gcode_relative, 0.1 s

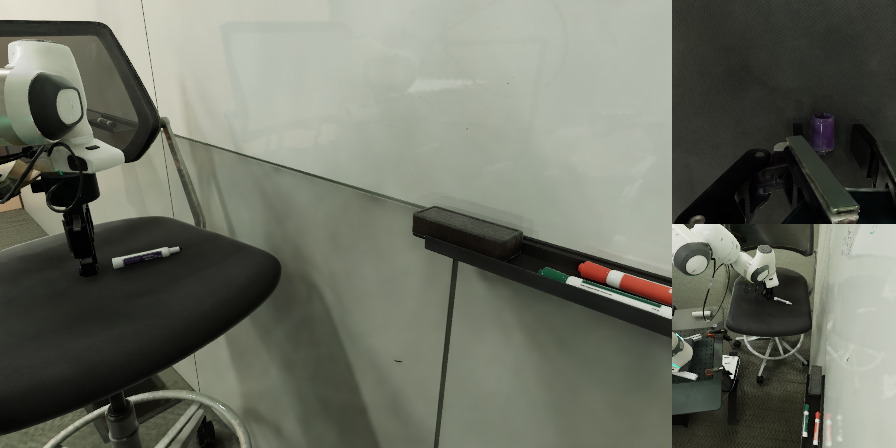R 472 363 -8, 0 0 -100, 47 88 0, 41. Camera 155 -373 336, 76 54 -37, 58 -82 -1

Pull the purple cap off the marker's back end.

G91 G1 X0.1 Y0.1 Z-0.6 A0.0 B0.0 C0.0 S40.4
